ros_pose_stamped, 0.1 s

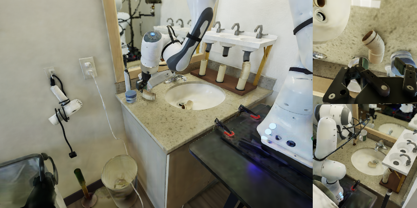R 563 304 78, 44 -9 -89, -15 97 -17, 76. Camera -159 633 489, 74 -40 -55, -48 -88 -1
pose: {position: {x: 0.5632, y: 0.3042, z: 0.0783}, orientation: {x: -0.091, y: 0.969, z: -0.069, w: 0.221}}
gripper: {position: 0.0757}

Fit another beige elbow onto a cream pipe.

pose: {position: {x: 0.5757, y: 0.3021, z: 0.0477}, orientation: {x: -0.093, y: 0.969, z: -0.058, w: 0.220}}
gripper: {position: 0.0677}
